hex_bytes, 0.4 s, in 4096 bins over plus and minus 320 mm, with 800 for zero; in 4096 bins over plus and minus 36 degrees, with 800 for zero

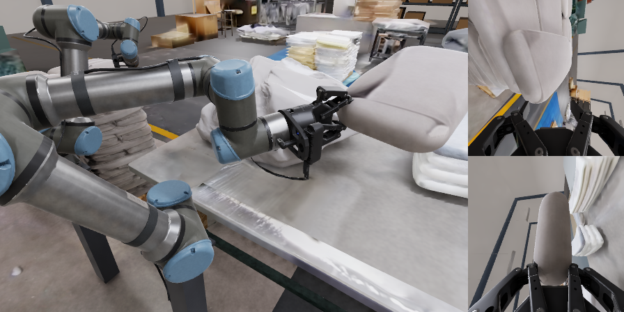R 265 238 557, 95 -12 28, 10 99 8, 50. L -599 422 1613, -32 50 81, -22 -87 45, 87. Camera 685, 0 54 84, 100 1 0

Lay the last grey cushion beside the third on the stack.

43C8028C67633A283EE48800800800800800800014
